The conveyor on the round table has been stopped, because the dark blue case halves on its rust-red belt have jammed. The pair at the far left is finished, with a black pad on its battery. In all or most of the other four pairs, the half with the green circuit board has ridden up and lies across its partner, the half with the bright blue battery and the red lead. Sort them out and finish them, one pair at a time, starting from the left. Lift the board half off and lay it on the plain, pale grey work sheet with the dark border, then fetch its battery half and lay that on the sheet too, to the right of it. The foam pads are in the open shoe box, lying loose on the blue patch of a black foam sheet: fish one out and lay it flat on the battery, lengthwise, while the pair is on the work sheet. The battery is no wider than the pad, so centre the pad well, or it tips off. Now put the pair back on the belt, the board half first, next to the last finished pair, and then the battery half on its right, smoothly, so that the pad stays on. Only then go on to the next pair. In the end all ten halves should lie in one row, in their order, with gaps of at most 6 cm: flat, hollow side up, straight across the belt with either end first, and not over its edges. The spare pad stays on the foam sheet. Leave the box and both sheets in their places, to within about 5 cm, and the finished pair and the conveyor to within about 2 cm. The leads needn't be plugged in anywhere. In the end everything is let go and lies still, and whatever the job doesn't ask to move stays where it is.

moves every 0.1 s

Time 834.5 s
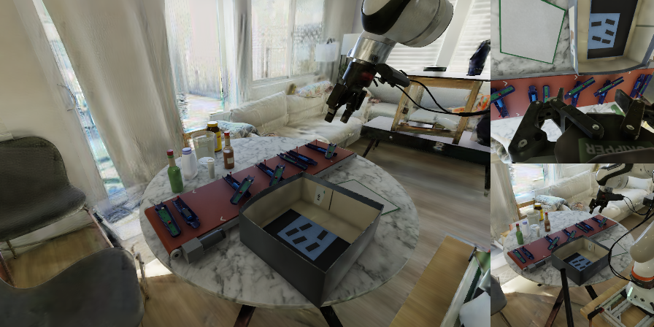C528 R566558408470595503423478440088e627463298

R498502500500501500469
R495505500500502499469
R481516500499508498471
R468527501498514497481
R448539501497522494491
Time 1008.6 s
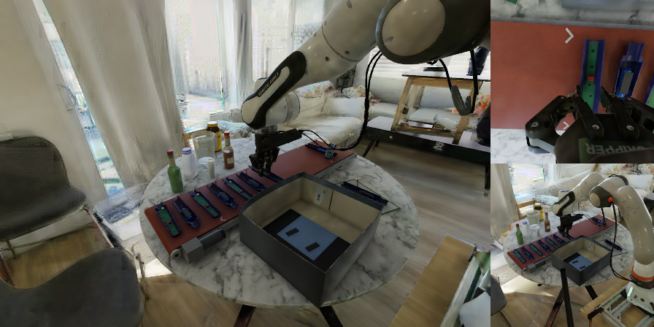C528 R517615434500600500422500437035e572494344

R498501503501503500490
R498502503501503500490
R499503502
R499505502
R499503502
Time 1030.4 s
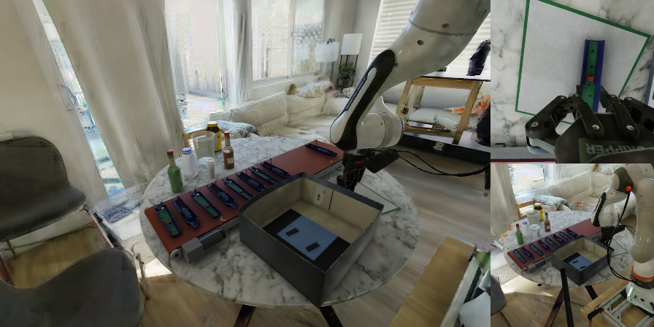C528 R591626412502600500419502441035e598474336

R498502488501496502490
R499502492501498502490
R499503492
R499504492
R499504492
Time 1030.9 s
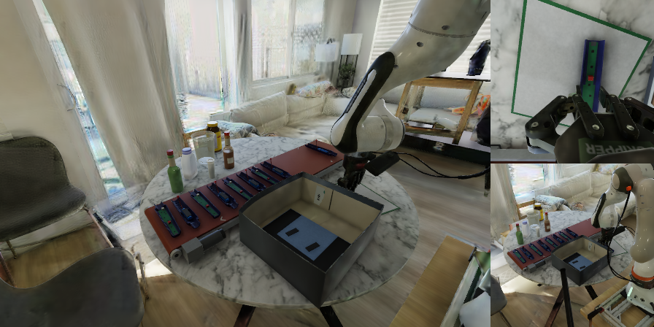C528 R591627411501600500420501440035e598474337

R499503493
R499501493
R499500494
R499500494
R499500494
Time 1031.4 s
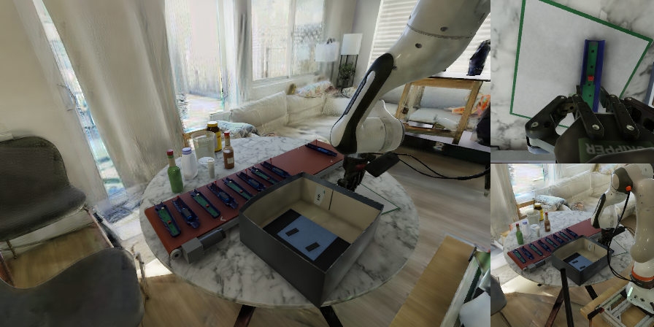C528 R590628411501600501420501440035e598475337

R499499494
R499499494
R499499494
R500499494
R500499494
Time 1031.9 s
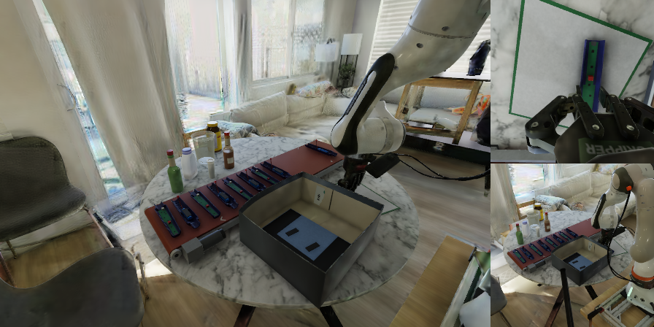C528 R590628410501600501421501439035e598475337

R500499495
R500499497
hold
hold
R500499504500500500517
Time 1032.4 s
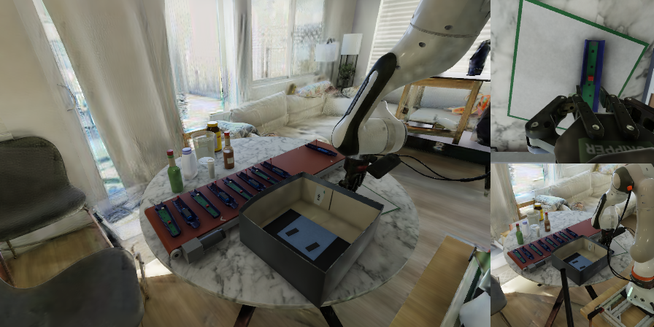C528 R590628409501600501420501439035e599474336

R500499507500500500517
R500495508500500500517
R500491508500500500510
R500473516
R500457524
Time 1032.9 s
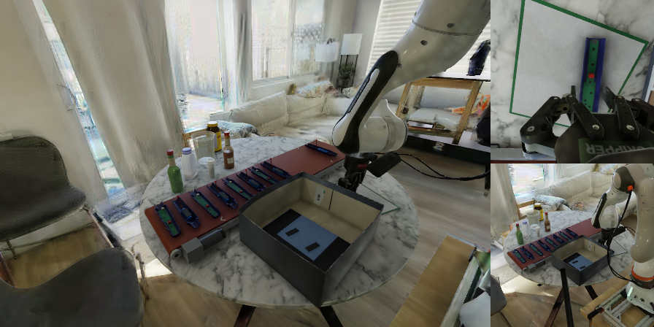C528 R590626411500600502421501439052e599473335

R501447544
R501444560
R502458576498502498507
R504475588498502497507
R507493595498501496506
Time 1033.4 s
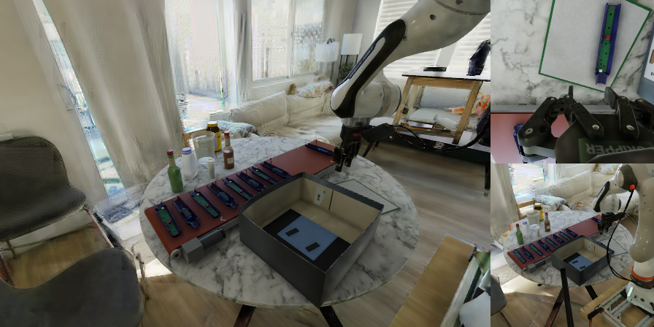C528 R590607432496600503420499440059e603473336

R507506601497500495500
R503514603497500496500
R500517605497499496500
R498517604497499497500
R497516603497499497500
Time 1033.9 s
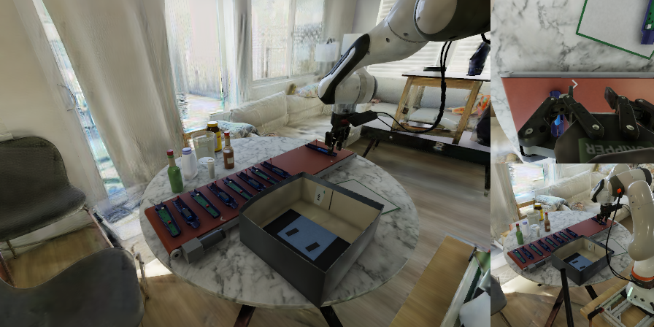C528 R593606465498600503420500440059e598489355

R496519592497499498500
R495523581498499498500
R494524559498499498500
R494523540498499497500
R493518524498499497500
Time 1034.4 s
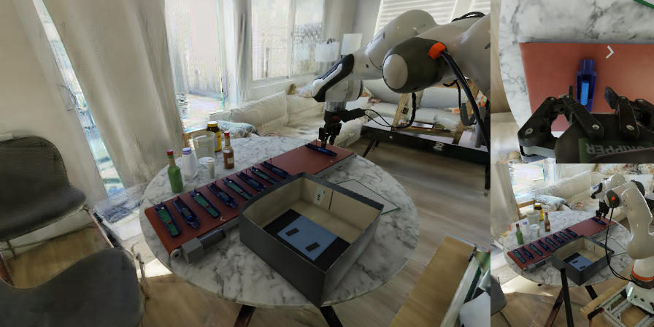C528 R595611488498600502420500440059e600510371

R492512514498500498500
R492507508
R493505505
R494505503
R495506502
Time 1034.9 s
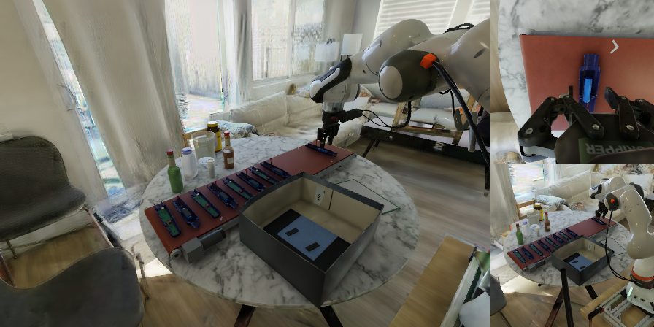C528 R594612490499600501421499439059e600515373

R495506503
R496503504
R498499504
R500497503
R501496501
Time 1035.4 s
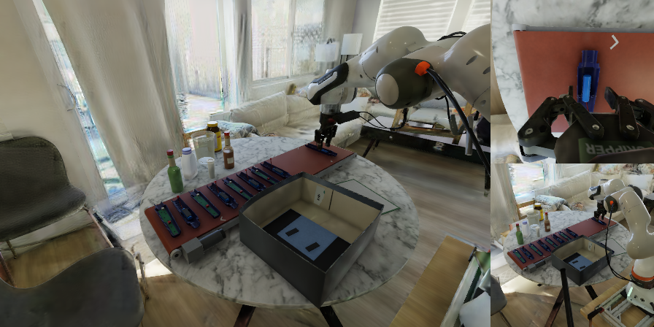C528 R592614491499600500420499440059e600518374

R503497500
R503498499
R503499498
R503500498
R502500498
R502500498
R502500498
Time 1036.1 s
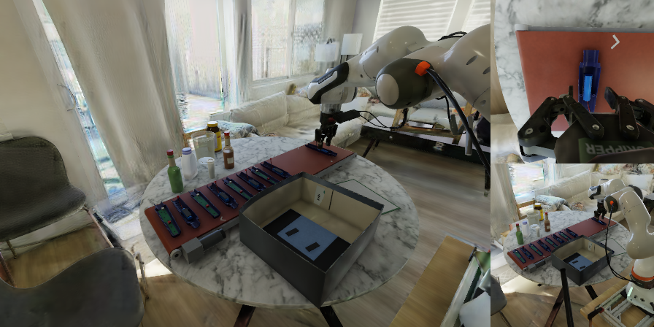C528 R592613491499600500420500440059e600518374

R501500498
R500500498
R500500498
R500500498
R500500498
R500499498
R499499499
R499498499
R499498499
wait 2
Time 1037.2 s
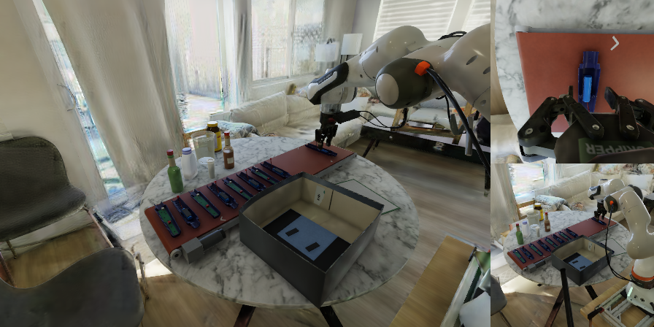C528 R593614490500600500420500440059e600518374

hold
hold
R500503501
R499507502
R497514503501499500500
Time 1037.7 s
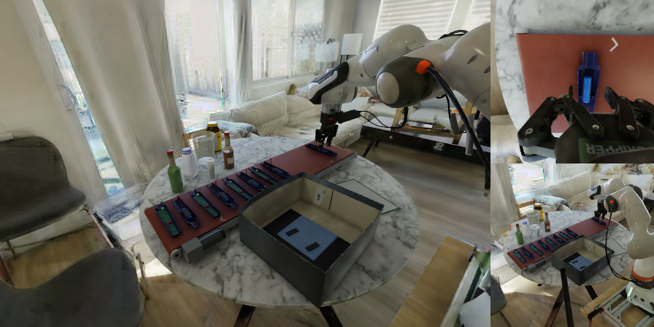C528 R593614490500600499420500440059e600518374

R496520505
R495520507
R495519509
R496515510
R497510511
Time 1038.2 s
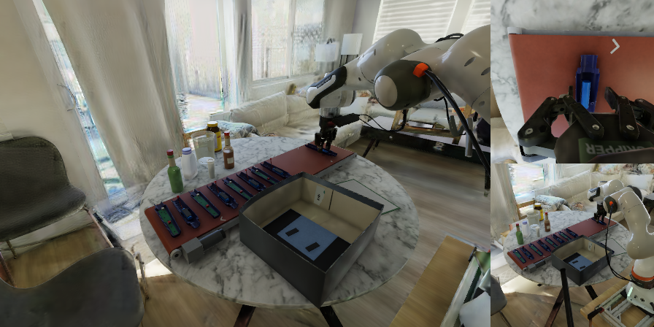C528 R592618489501600498420500440059e599519374

R497507511
R497506511
R497506511502499501460
R497506511502499501460
R497505510502499501460
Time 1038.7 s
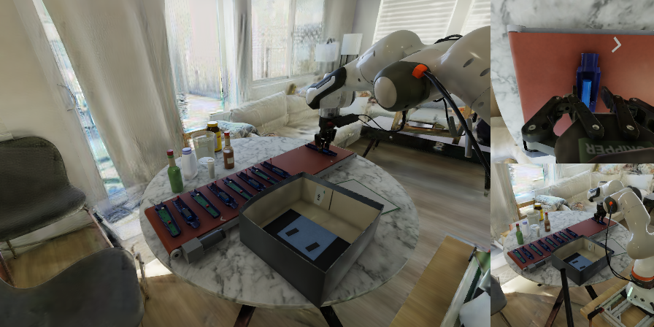C528 R592618490501600499421500439042e599520374

R498504509502499501460
R499497503501500501462
R500492499501500501463
R504480483500500501463
R508468466
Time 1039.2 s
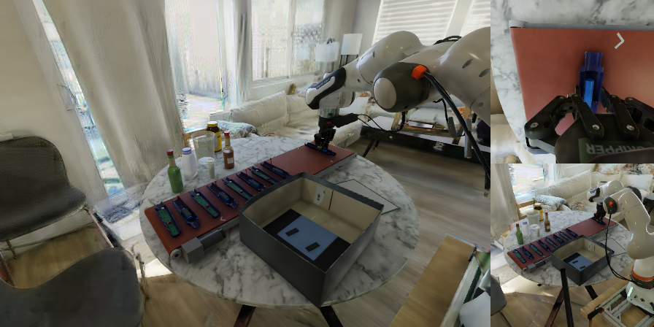C528 R592617491501600501420501439037e599518373

R514468439
R518472416
R521481396
R525492379496498501490
R530506363494499501490
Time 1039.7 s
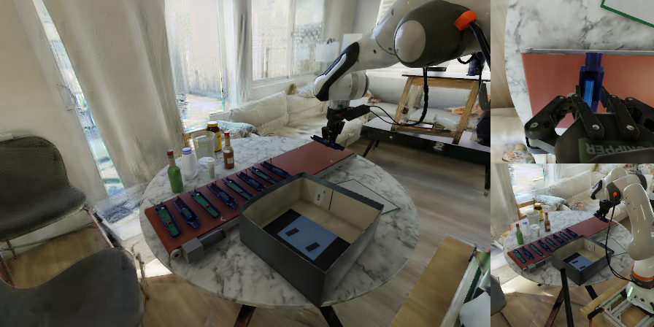C528 R595604476501600508420505440037e598495360

R535518352492499500490
R536532346491499500490
R534539347491499501490
R528543362494498502490
R522540382497498502490
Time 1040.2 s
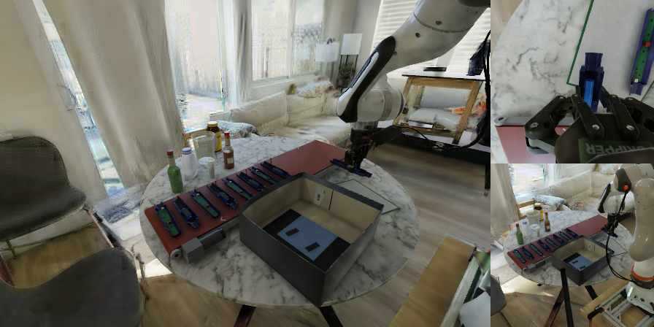C528 R606616433502600500419502441037e602477343

R515531412499497502490
R509525435500498502490
R503514460501498503490
R499506477501499504490
R497502487501499504490
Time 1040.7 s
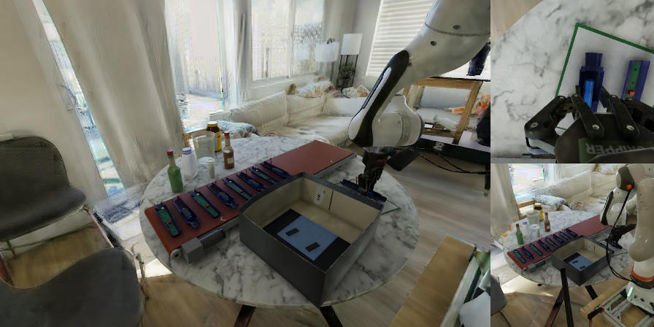C528 R610627415503600500420502440037e604474339

R498502492501499503490
R499502493501499503490
R501504493
R502503493
R502503494
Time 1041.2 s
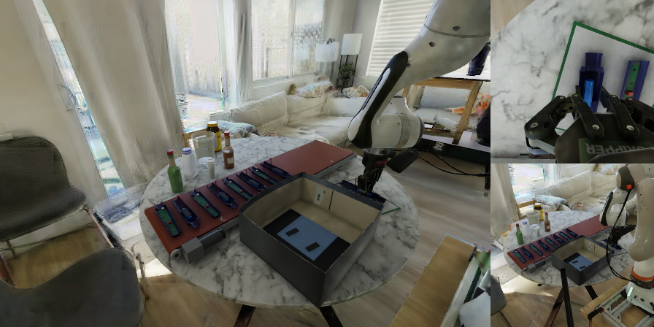C528 R609627415502600500421502439037e603475339

R502502494
R501501494
R501501494
R502501494
R502500495
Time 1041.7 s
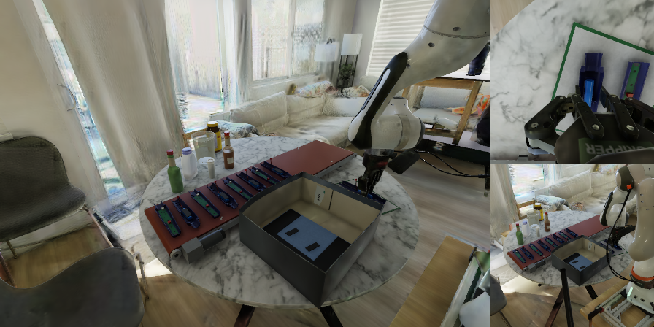C528 R609628414501600501421501439037e604475340

R501499496
R501499497
R500499497
R500499497
R500499497
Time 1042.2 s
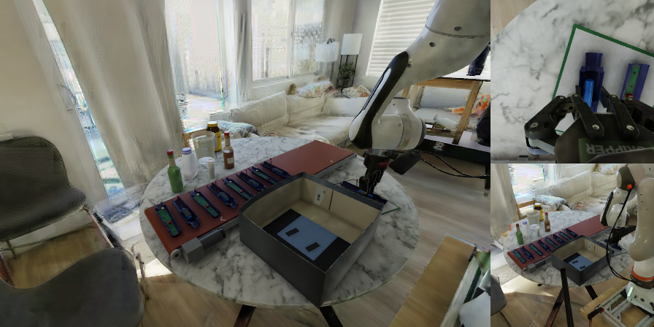C528 R610628413500600501421501439037e604474339

R499499498
hold
hold
hold
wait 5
R500499501500501500515
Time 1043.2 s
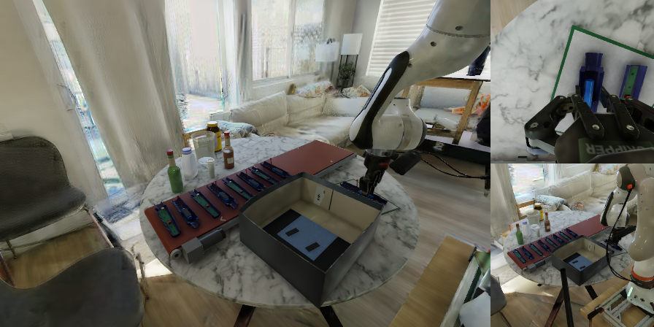C528 R609628413500600501421501439037e604474339

R500499501500501500515
R500496501500501500515
R500493501500501500509
R499479499500500500500
R498467496499498499500
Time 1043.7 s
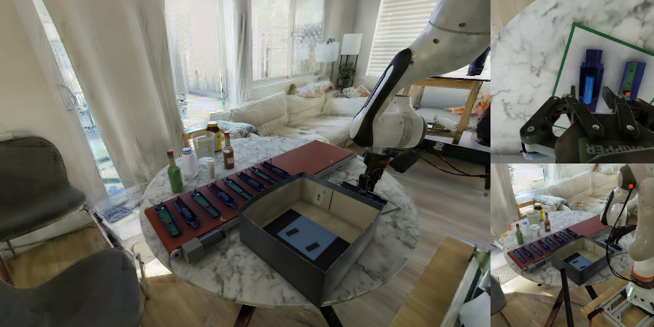C528 R609625414500600502421501438052e606473336

R489454485498493499500
R480445475498488499500
R466440462498481500500
R458439452499475500500
R452440445499471500471
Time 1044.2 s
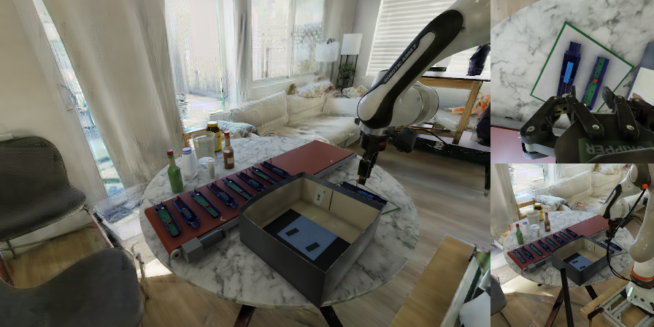C528 R598606407500600501438501421050e615465319

R451441442499469500471
R450452441499468500474
R451463443500467500484
R453480445500466499494
R454493446500465498500
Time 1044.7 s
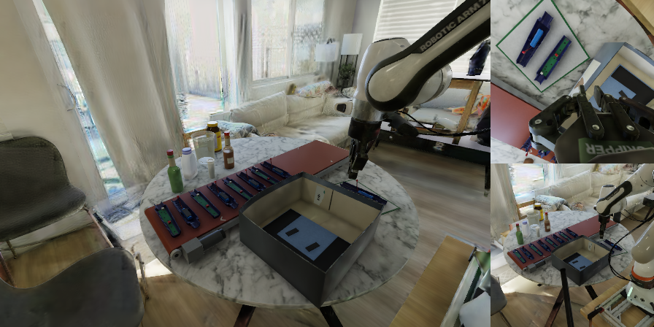C528 R576591387498600501475501403023e628463300

R455512448500464497500
R455527450500464497500
R453545453500464498500
R451558455500464498500
R452568459500466498500
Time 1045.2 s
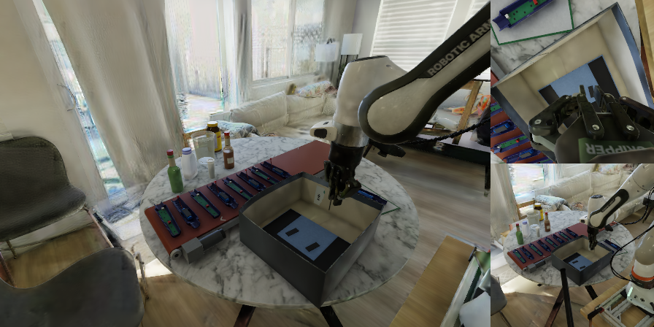C528 R557601367498600501521501402023e624463302

R453574463500469498500
R463569474500476498500
R473563483500482497500
R484547495500489497500
R489532503500493498500
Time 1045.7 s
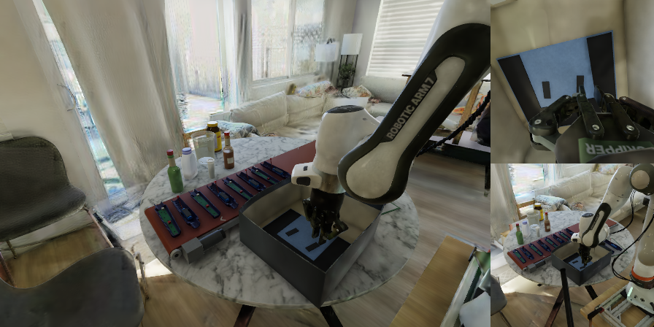C528 R547620355498600500545501411023e603465311

R491519507500496499500
R492511508
R493507506
R494505505
R495505505
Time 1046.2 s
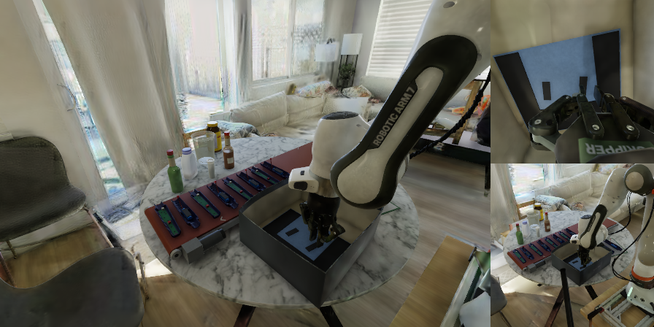C528 R546623356499600500547500412023e598466313

R495506504
R496506504
R497505503
R498504502
R499501500
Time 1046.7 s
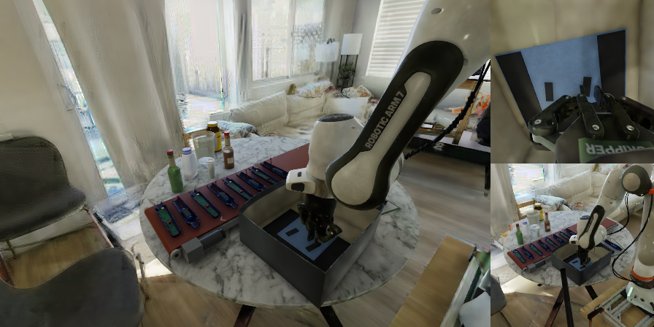C528 R545625357499600500548500412023e596467314

hold
hold
R500498499
R501498499
R501498500
R501498500
R501498500
R501498500
R501498500
R501498500
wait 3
R502500499
R502500499
R502500499
R502500499
hold
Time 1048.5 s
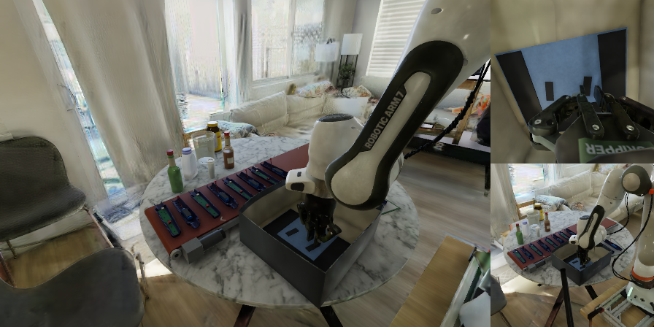C528 R544625357499600500548500412023e596467314

R501506499
R500511499
R499514500
R498517501
R498516501
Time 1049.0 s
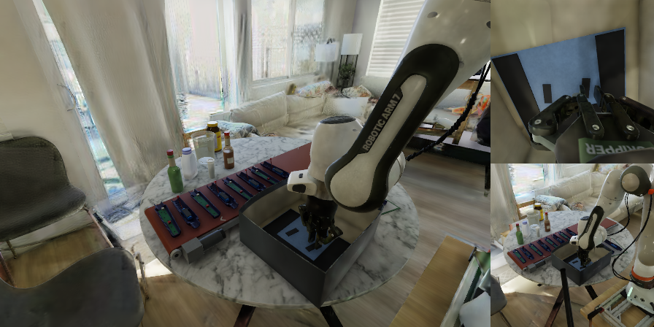C528 R545626357499600500546500411023e595467315

R497513501
R497510502
R496508503
R496507503
R496507503
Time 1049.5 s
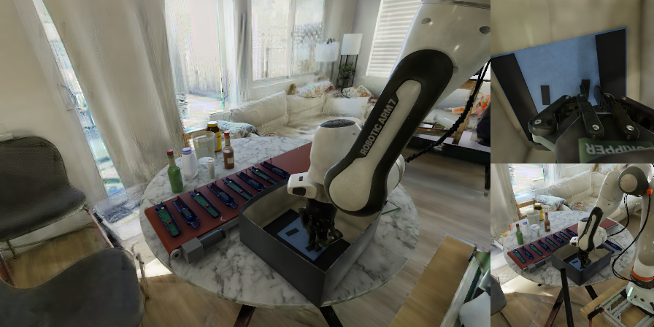C528 R545628356499600500547500412023e593468315

R497507503
R497505503
R498503503
R498501502
hold
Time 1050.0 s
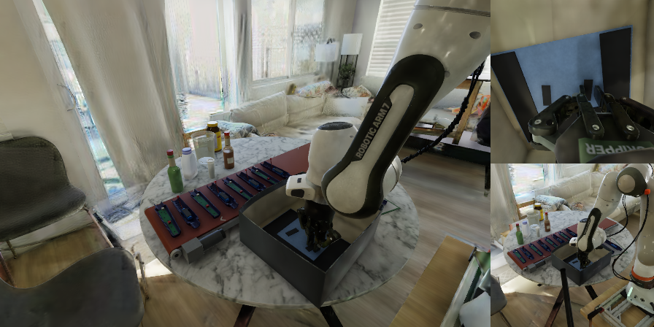C528 R544629357499600500548501412023e591469316

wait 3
R500502500
R500504500
R500504500500501499476
R500504500500501499476
R501504500500501499479
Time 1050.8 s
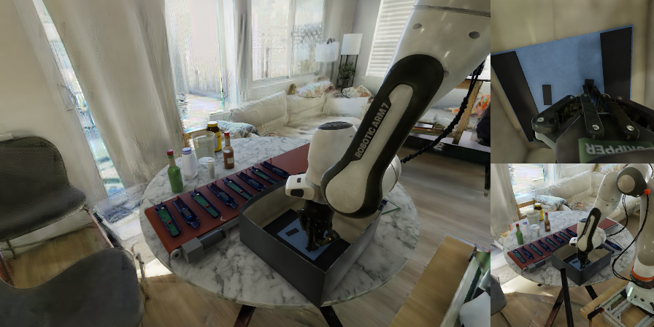C528 R544629357499600500548501412013e592469316

R501504500500501499487
R501503500500501499487
R501503500500501499487
R503499501
R504495503500502499490
R512477510500508499490
R521459517500513499490
R533438526500520499490
R541422529500526500490
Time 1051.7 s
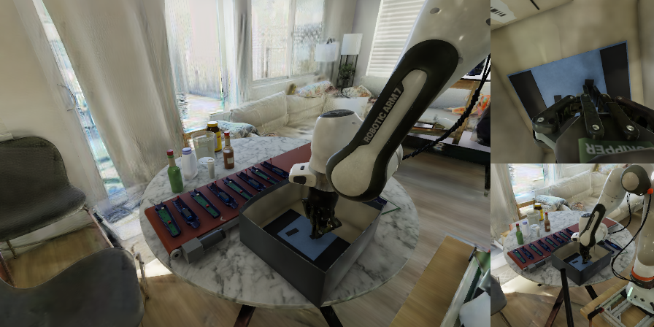C528 R549622365501600501537501407013e600467314

R548413531500530501490
R553411531500532501490
R555422530500533501490
R555434530500533501490
R554457531500533500490
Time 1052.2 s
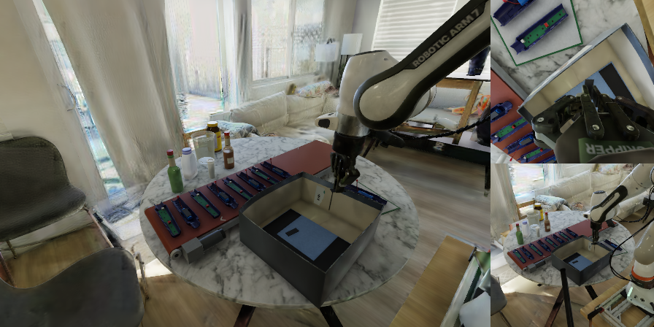C528 R567595381498600501499501400013e625462303

R554475532500533499490
R554497533499533498490
R554511534499532497490
R553530536499532497490
R551544540499533497490
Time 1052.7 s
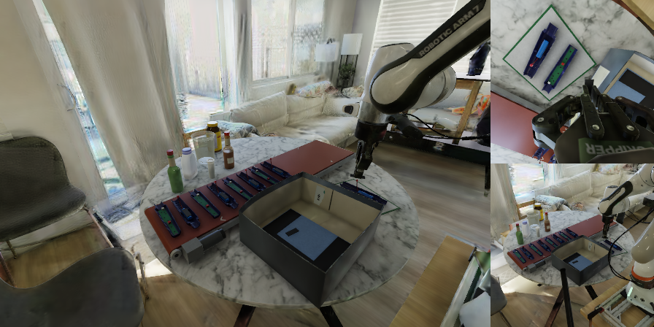C528 R586595394497600501460500408013e626463304

R549555542499533497490
R548561543499534497490
R545560543499532497490
R543556542499529496490
R534546534499522497490
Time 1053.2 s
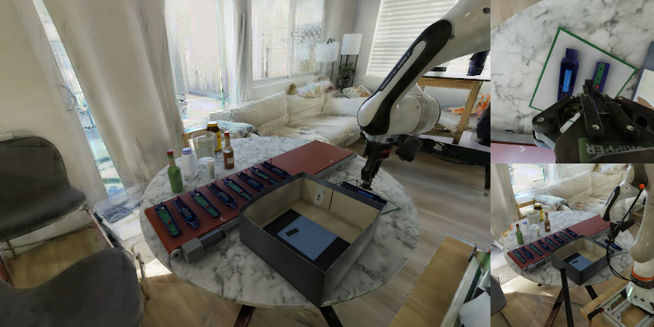C528 R604615408498600501427499431013e611467325

R527536528499516497490
R514522518500509498490
R505511511500504499490
R499504505
R497501503
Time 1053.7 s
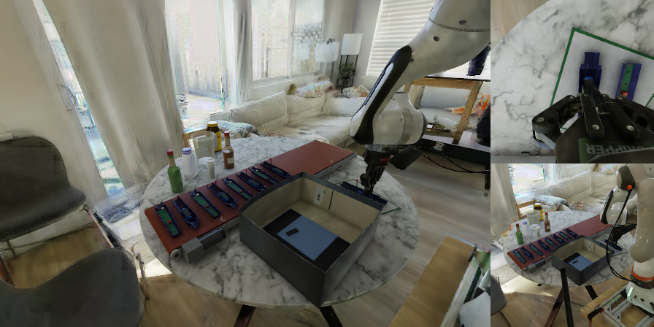C528 R609624413501600500421501439013e603473336

R498499501
R499498501
R499497500
R499496500
R499496500
R499496500
R499496500
R499496500
R498497499
R498497499
R498497499
